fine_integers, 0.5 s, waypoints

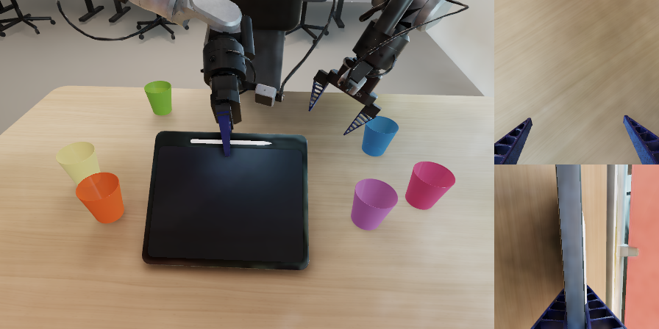R 534 -60 126, 81 18 -55, 56 0 83, 16. L 353 167 94, 14 -42 -90, -53 -80 29, 102. Camera 979 -6 497, -74 -3 -67, -5 100 1
53389,-6031,12624,15936,17546,10392,1600,35323,16726,9422,26400,-7184,3490,10203

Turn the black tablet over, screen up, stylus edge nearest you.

51330,-6132,8237,14222,16108,11539,2816,35317,16717,9402,26411,-7199,3485,10308
